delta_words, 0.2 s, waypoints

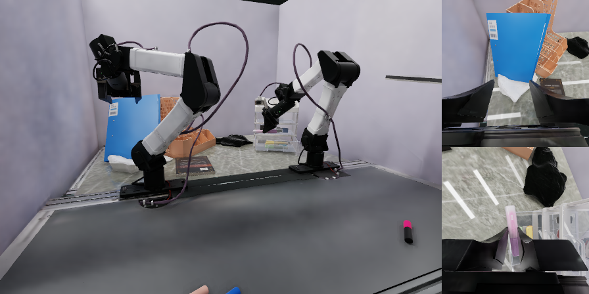R 217 182 1107, -69 62 36, 24 -28 93, 24. L -359 26 835, -24 30 92, 97 0 25, 86. Camera 307, 0 24 97, 100 0 0

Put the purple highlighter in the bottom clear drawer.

R right 61 up 4 away 23 cw 5 close 24 L right 0 open 1
